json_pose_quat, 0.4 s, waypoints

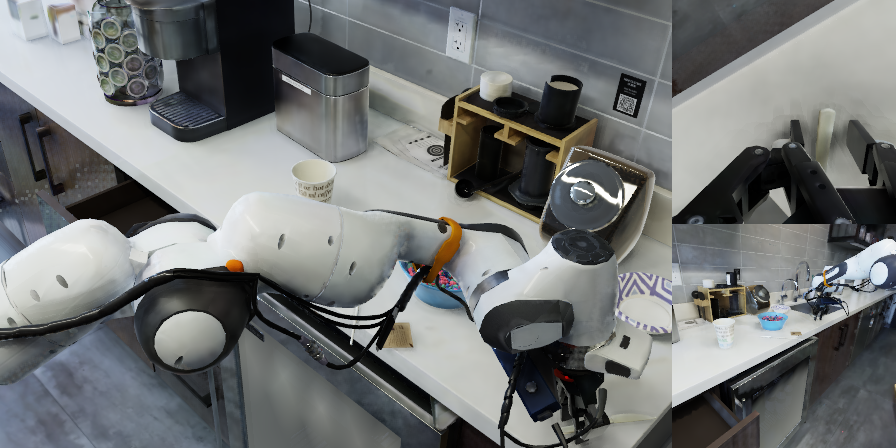R 570 -601 13, 12 -13 -98, 71 70 0, 38. Camera -214 -676 884, 69 42 -59, 52 -85 0
{"arm": {"position": [0.570, -0.601, 0.013], "rotation": [0.081, 0.386, 0.918, -0.036], "gripper": 0.038}}

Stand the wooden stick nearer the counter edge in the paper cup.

{"arm": {"position": [0.570, -0.600, 0.013], "rotation": [0.079, 0.383, 0.920, -0.032], "gripper": 0.000}}
